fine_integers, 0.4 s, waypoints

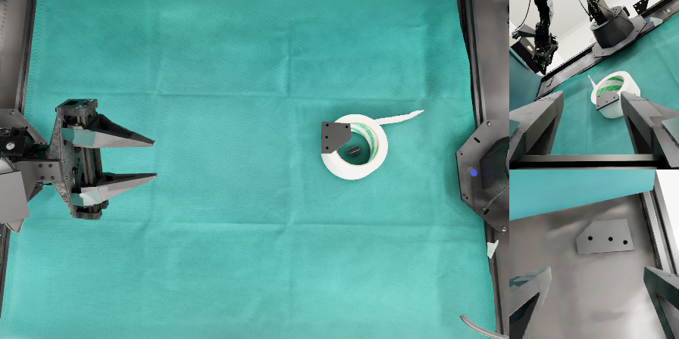R 304 -524 70, 67 -13 -73, -19 -98 0, 69. L -32 142 243, 0 -100 0, -83 0 -56, 40. Camera -156 11 814, 20 -2 -98, 2 -100 2
30403,-52409,7034,28459,-2692,11308,6858,-3200,14192,24344,8647,-16378,16315,3957

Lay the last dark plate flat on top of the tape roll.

30890,-53058,7299,28324,-2830,11297,6945,-3194,14188,24361,8635,-16386,16325,4024
